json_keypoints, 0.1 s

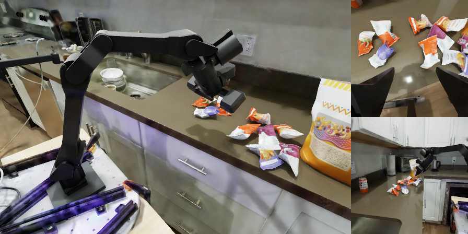R 443 -209 141, 58 -6 -81, -14 -99 -2, 74. Camera -24 -485 442, 57 60 -56, 72 -69 1
{"arm": {"points": [373.3, -201.3, 238.7, 449.1, -162.5, 142.0, 436.4, -255.2, 140.1]}}

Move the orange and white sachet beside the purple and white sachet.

{"arm": {"points": [391.3, -236.5, 220.3, 464.1, -198.6, 121.1, 449.8, -290.9, 119.3]}}
